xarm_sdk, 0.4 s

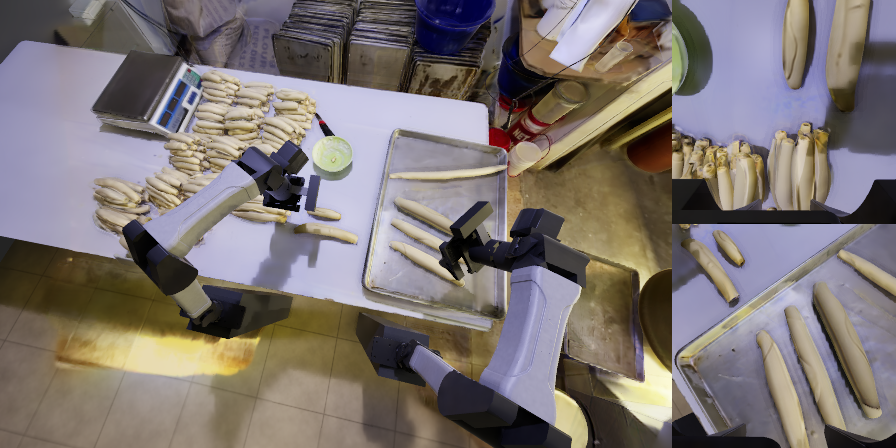R 283 -345 192, 31 42 -85, 78 -63 -2, 74. L 373 175 149, 21 5 -98, -98 -4 -21, 46. Camera 113 -75 794, 30 7 -95, 21 -98 -1
right.set_servo_cartesian([283.1, -345.4, 192.1, -178.6, -31.5, 50.5])
right.set_gripper_position(850)
left.set_servo_cartesian([372.5, 174.8, 148.8, -168.0, 2.1, -87.5])
left.set_gripper_position(528)

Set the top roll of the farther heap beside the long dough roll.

right.set_servo_cartesian([283.0, -345.2, 192.2, -178.5, -31.6, 50.5])
left.set_servo_cartesian([373.9, 244.4, 160.3, -167.0, 1.8, -87.9])
